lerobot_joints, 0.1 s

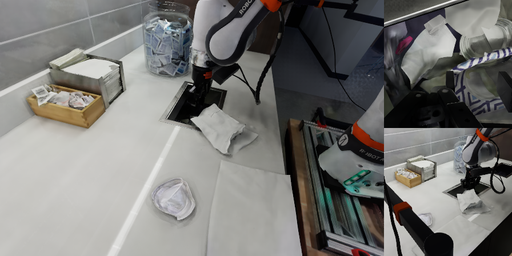R joints -11 18 2 -134 0 152 5, 508 -79 -16, -1 1 -100, 26 97 0, 46. Camera 380 499 396, 17 -72 -67, -94 -32 10
{"j1.pos": -10.9, "j2.pos": 17.7, "j3.pos": 1.9, "j4.pos": -133.8, "j5.pos": 0.1, "j6.pos": 151.8, "j7.pos": 5.2, "grip.pos": 52}

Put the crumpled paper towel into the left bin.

{"j1.pos": -10.2, "j2.pos": 17.9, "j3.pos": 1.3, "j4.pos": -133.4, "j5.pos": -0.6, "j6.pos": 152.2, "j7.pos": 6.7, "grip.pos": 52}
